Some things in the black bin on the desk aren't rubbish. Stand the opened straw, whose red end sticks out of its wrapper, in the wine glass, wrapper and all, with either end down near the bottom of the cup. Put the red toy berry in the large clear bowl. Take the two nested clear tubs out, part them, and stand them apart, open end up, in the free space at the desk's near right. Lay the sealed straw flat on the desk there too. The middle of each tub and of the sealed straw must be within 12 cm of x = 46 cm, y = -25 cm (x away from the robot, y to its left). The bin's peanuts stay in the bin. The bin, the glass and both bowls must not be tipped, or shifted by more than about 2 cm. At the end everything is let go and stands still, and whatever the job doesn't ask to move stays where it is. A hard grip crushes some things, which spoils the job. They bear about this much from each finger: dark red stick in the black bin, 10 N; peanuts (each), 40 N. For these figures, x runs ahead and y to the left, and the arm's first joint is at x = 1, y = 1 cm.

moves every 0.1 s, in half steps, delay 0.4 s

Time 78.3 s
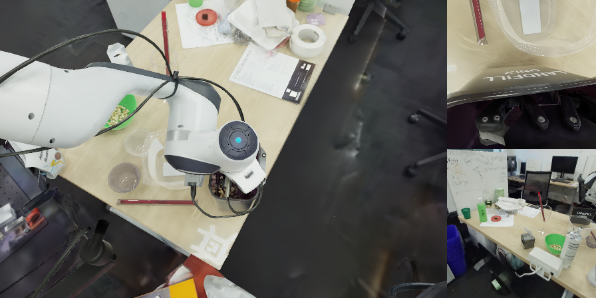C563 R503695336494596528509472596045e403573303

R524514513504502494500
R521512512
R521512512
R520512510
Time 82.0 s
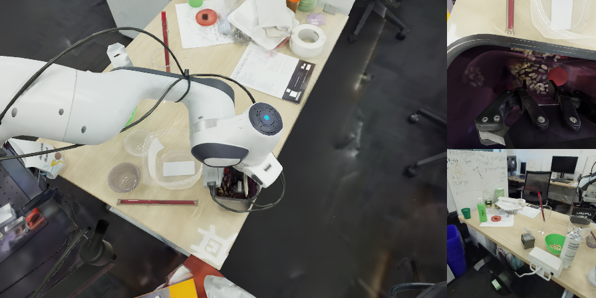C563 R508696327484599504498495600045e407586308

R495498498
hold
hold
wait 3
R503502501
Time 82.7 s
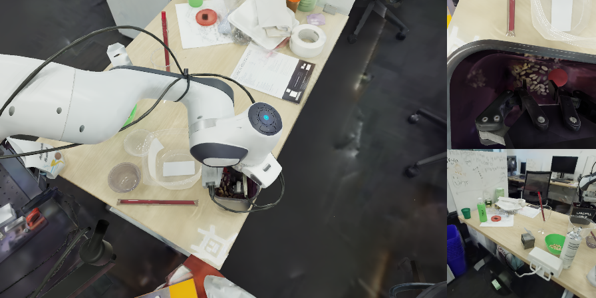C563 R507696326484599504498495600045e407586308

R503502503
R503502503
R503502503
R501504522513508494500
R498508543524516489500
R493506541523514492500
R486502542523516492500
R484500542524516491500
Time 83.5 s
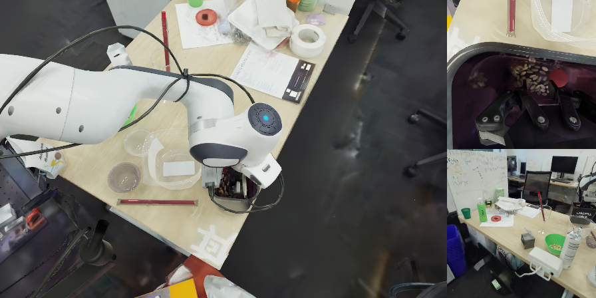C563 R508696327486599506499493600045e406584308

R485498544524518491500
R485498534520514495500
R487502524514508498500
R491506518511506499500
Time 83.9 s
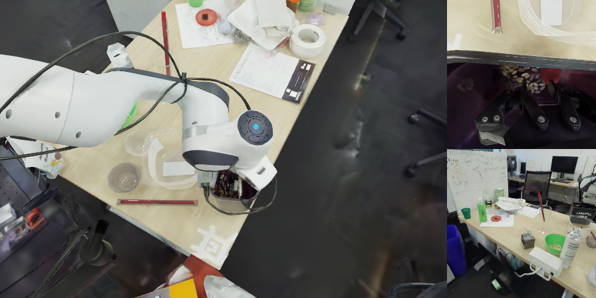C563 R508698332492598516505484599045e406582307

R494510516510504498500
R497512517508504498500
R498508514508502498500
R500508513506500499500
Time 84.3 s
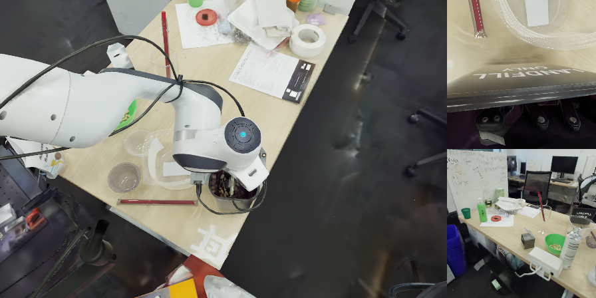C563 R506699336495597523510478597045e405578306

R501512511506500499500
R500512509
R501512506
R501510506
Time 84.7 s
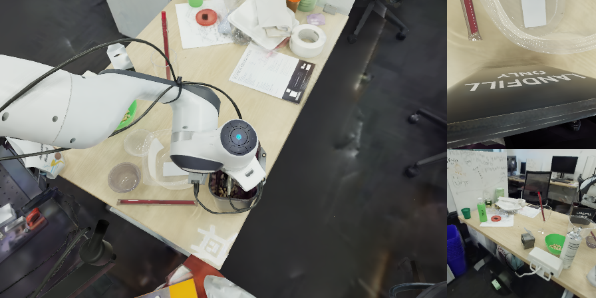C563 R506700337496597524511477597045e405578306

R500510504
R500510504
R500510504
R502510504
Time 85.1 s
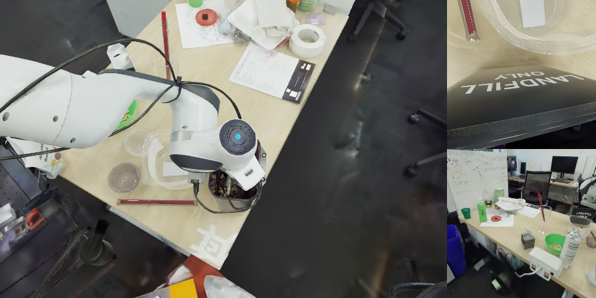C563 R506700338496597524511476596045e405578306

R503508501
R503508501
R503508501
R503508501
R503508501
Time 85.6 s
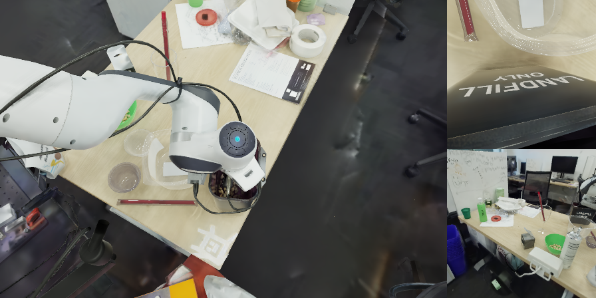C563 R505701338496596526511474596045e405578306

R504506498
R504506498
R503506497
R503506497
R503506497
R503506497
R506498499
R506492504
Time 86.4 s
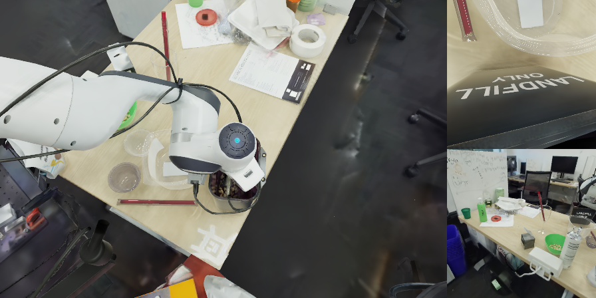C563 R505701339496596527511474596045e405579305

R504492505
R503492505
R501492497
R499492489
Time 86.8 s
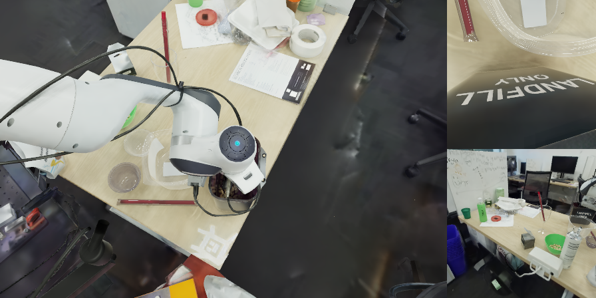C563 R505702338496596527511474596045e405580305

R498492481
R498492472
R498492468
R496492467
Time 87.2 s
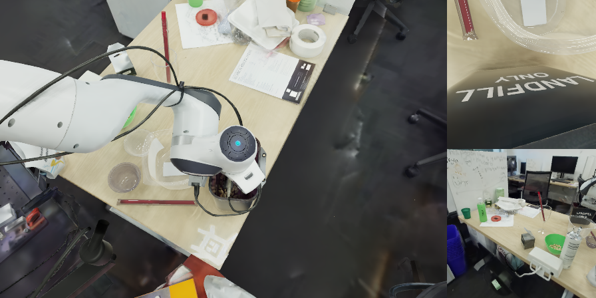C563 R506702338496596527511474596045e405580305

R494492468
R492492468
R490490469497500503500
R488486470495498504500
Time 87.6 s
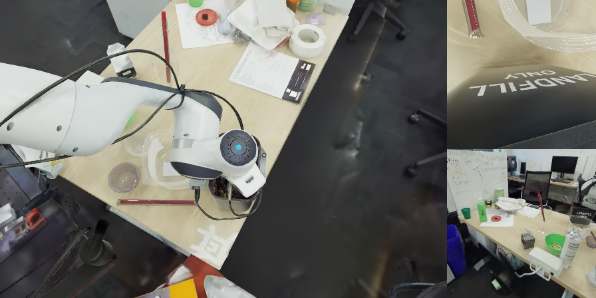C563 R507703334497596527511474596045e406580304

R490476474485490509500
R494464477474484514500
R502454479466480518500
R510452484460480518500
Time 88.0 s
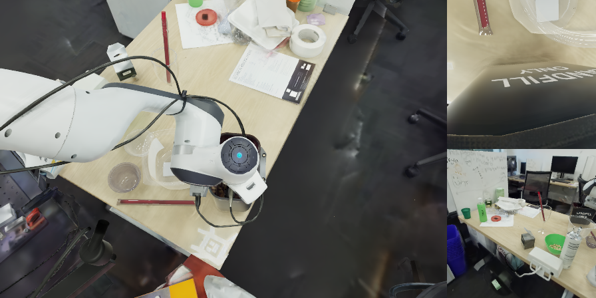C563 R507703331497596526511474596045e406580303

R511468490468488512500
R511484490479496507500
R508496488486502504500
R505498482490504502500
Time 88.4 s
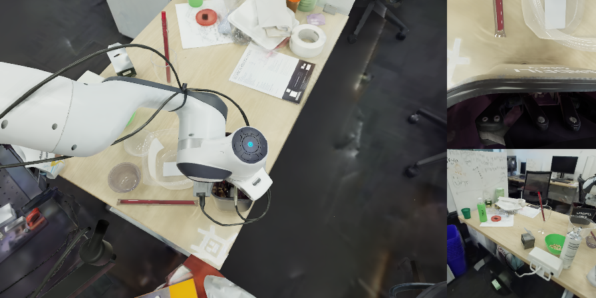C563 R506697328486598512500488599045e406582306

R502494481492504502500
R502490486492504502500
R500488491495504503500
R498490496
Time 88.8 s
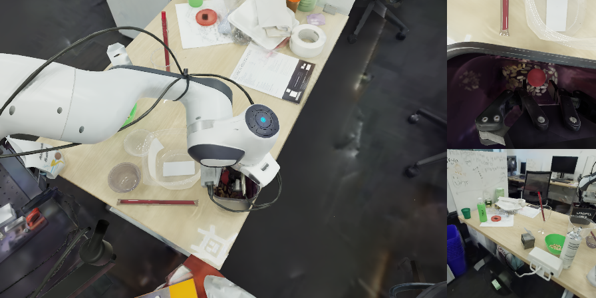C563 R507697329485599508497492600045e406585308

R497496499
hold
hold
hold
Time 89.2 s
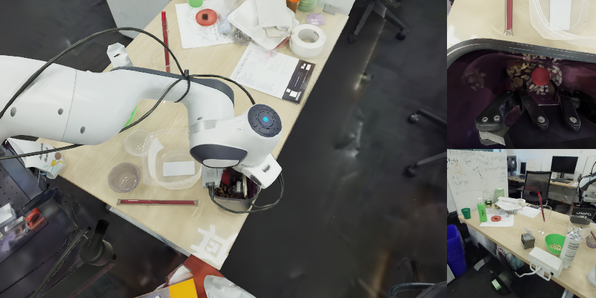C563 R507696327484599505499495600045e407586308

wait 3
R494510511503510492514
R490520522504520485514
R486532526506522484511
R478534528505518487500
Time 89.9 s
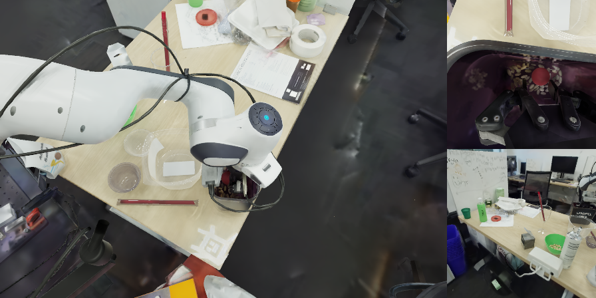C563 R507696327484599505500495600045e407586309

R476528520506512493500
R479522512506508495500
R485510507505506497500
R489504505505506497500
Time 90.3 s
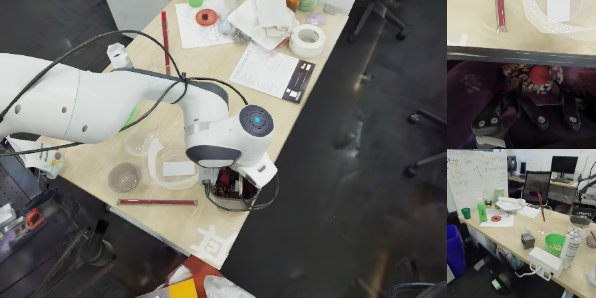C563 R508702330491599506507495600059e406585310

R494498505505504497500
R496496506505504497500
R496494506505504497500
R496494506505504497500
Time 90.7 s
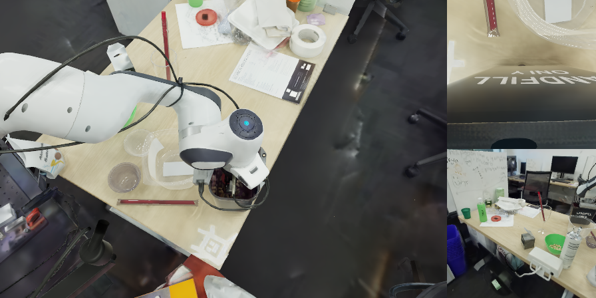C563 R506706330492599506509495599059e406585311

R496494506505504497500
R496494506505504497500
R495494504505502497460
R495492503504500498460
R494492501502500499460
R496492500502498499460
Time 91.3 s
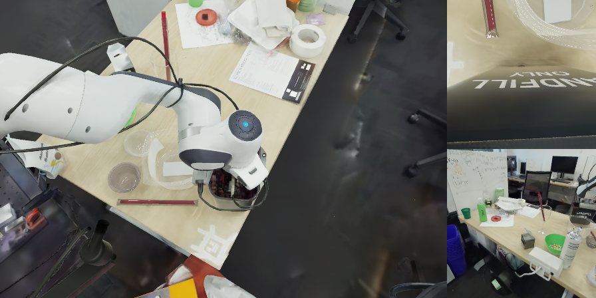C563 R506707331493599507510494599058e406585311

R496496502500498500460
R498498501500498500460
R501502502500498500460
hold
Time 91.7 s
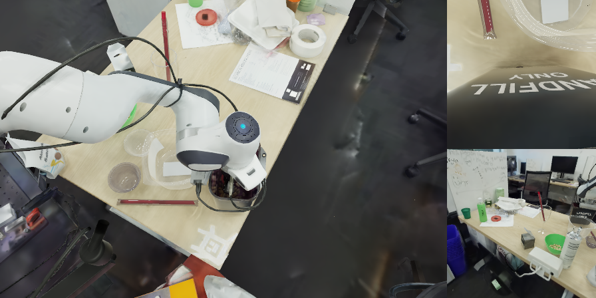C563 R505706331493599508512493599041e405583311

R503504501
R503502501
R503502501
R504478498
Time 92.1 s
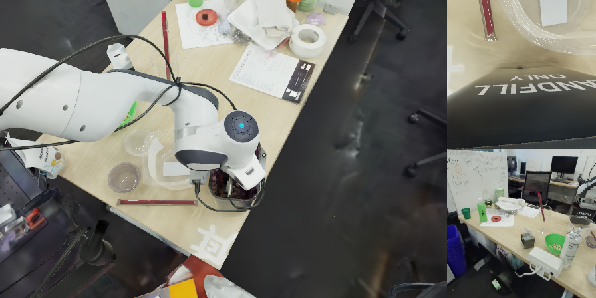C563 R505705331493599508511493599041e405582311

R506452495
R507408492
R506372489497500499490
R496348486497498499490
R488340484495498498490
R482340480493498499490
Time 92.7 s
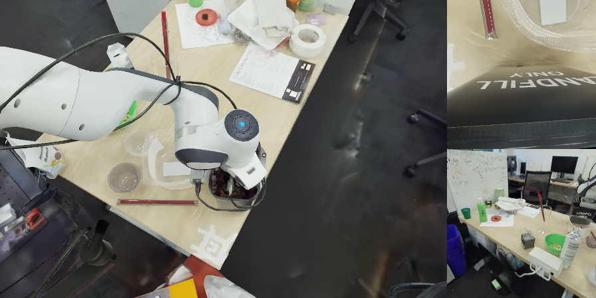C563 R507699331495600508511492599041e404578310

R479346479490500498490
R477366478490500498490
R478386477488500499490
R478430481489500501490
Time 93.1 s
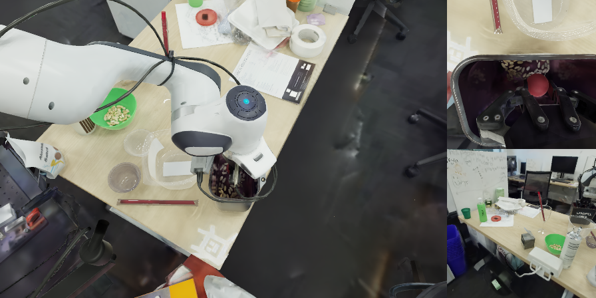C563 R510679330499600508510492599041e400569310

R482466484490500502490
R484492485491502504490
R487504486491502504490
R490504487493502503490
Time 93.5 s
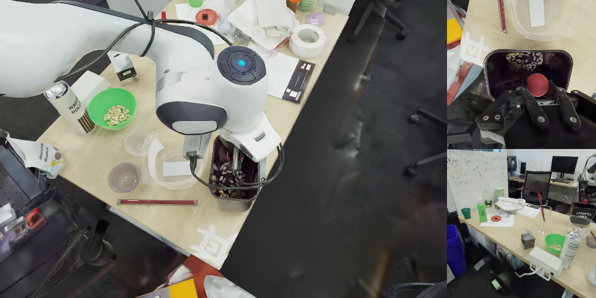C563 R509659329502600507509493599041e394559310

R492500488493502503490
R496498491495504503490
R497496495
R500494500
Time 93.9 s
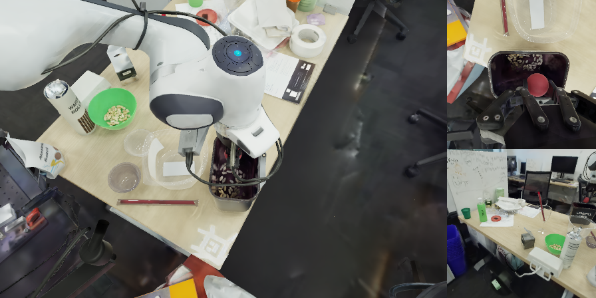C563 R508659328501600506508494599041e393557309

R501494502
R501496502
hold
hold
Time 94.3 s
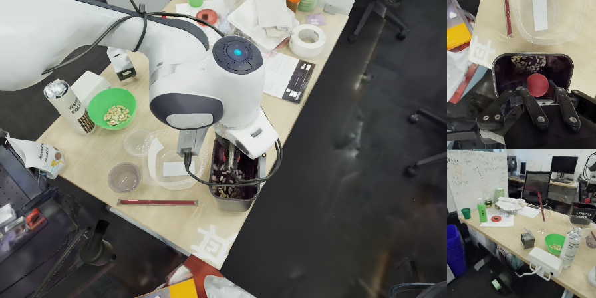C563 R507659327500600503510497599041e393557310

hold
hold
hold
hold
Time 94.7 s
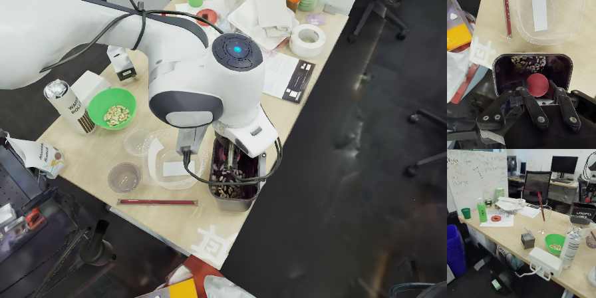C563 R507658327500600503510497599041e392556310

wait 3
R477500508500508500490
R455500517500518500490
R426498526498528501490
R406494530497532499490
R399492529499534498490
R393496525498536496490
R390502520498538496490
R398506514498536496490
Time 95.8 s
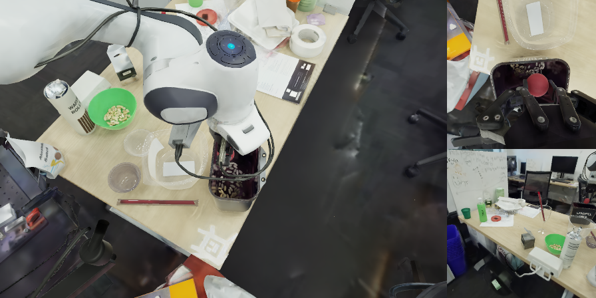C563 R501659330498600503521498598041e389553311

R400520513498538496490
R405532513498540496490
R419532511498536496490
R434550509498534496490
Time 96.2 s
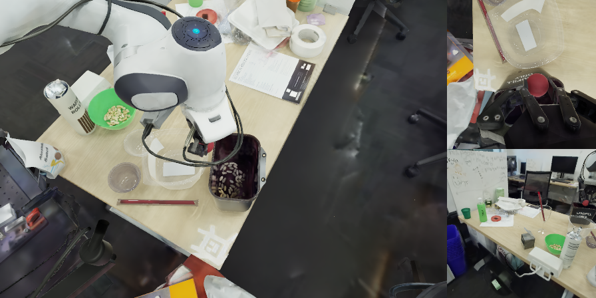C563 R488659336498600502539499592041e381545313

R445562506498532496490
R452574505500532496490
R461584502500528496490
R473594504500524496490
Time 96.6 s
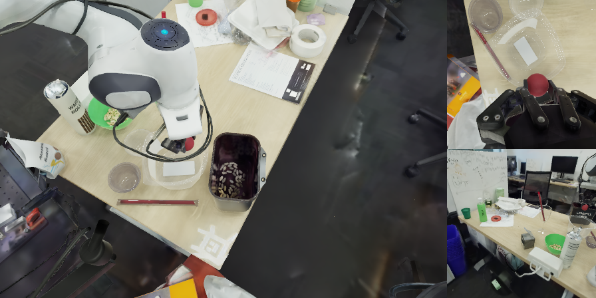C563 R475666339498600500557501582041e376541315

R483602506500520496490
R492580506502516495490
R498582505503510497490
R502580504503508497490
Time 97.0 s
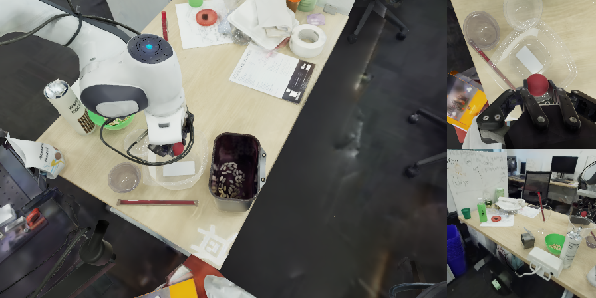C563 R468677339498600499567502574041e376543317

R504578505503506497490
R505574506503506497490
R509556509505504496490
R511548510505504496490
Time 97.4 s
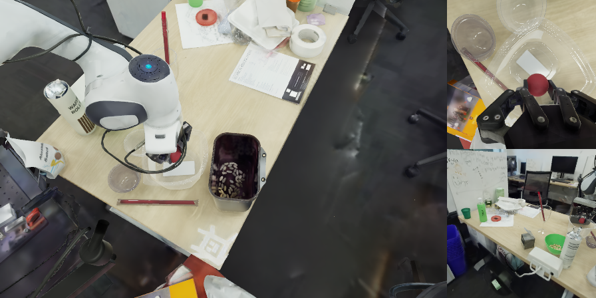C563 R467687339498600498570503572041e380547320

R514540511505502496490
R514536511505502496490
R516534510505502496490
R515534509505502496490
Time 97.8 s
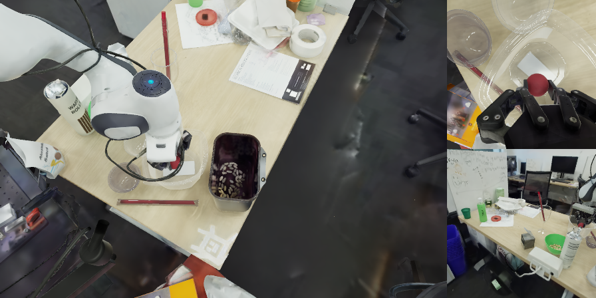C563 R466696339498600498571503570041e383551322

R515532509505502497490
R515532509505502497490
R515532509505500497490
R515526509505500497490
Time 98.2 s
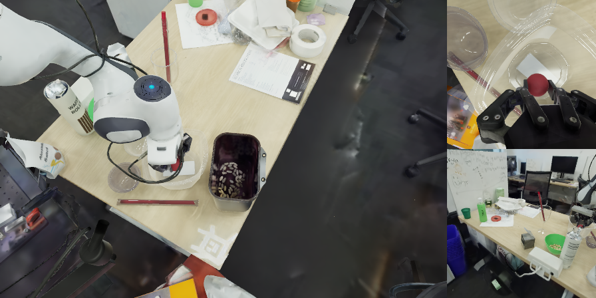C563 R466700339498600497571503570041e385553323

R515520509505500497490
R515514509507500497490
R514512507506500495490
R514510507507500497490
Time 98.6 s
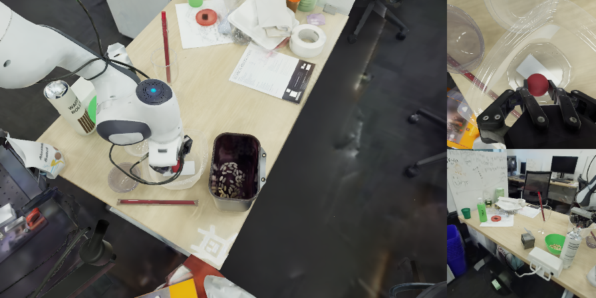C563 R466703339498600497571503570041e386555324

R513510505505500497490
R511510504
R508508503
R505504502
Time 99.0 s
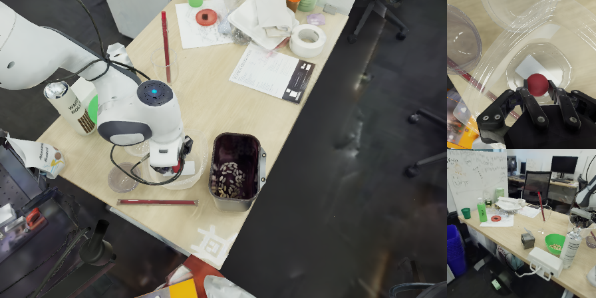C563 R466703340499600498572502570041e386556324

hold
hold
hold
hold
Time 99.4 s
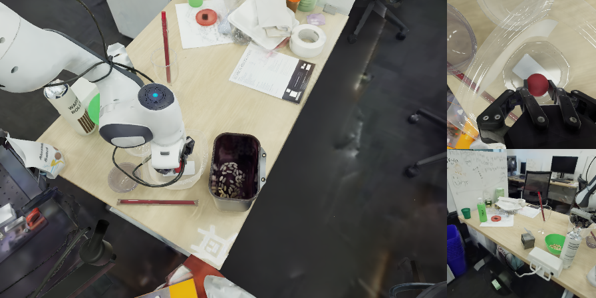C563 R467705340499600500571501570041e387556324

R497498499500500500522
R497498499500500500522
R497498499500500500522
R497498499500500500515
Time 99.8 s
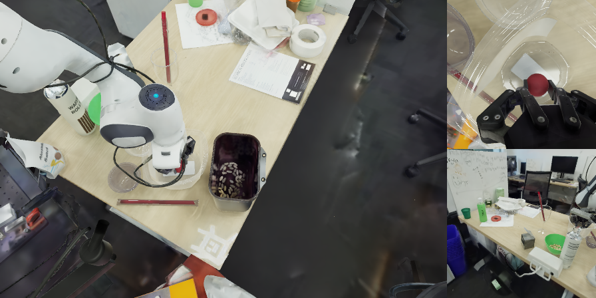C563 R468705340500600500571500570041e387557324

R497498499500500500505
hold
hold
hold
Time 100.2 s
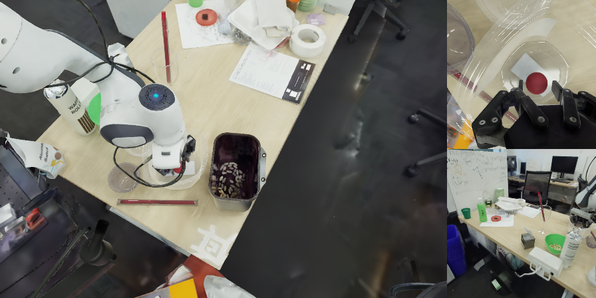C563 R468705340500600500571500570063e387557324

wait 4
R497476499
R497456499
R497416499
R492384497
R486360493
R481348491
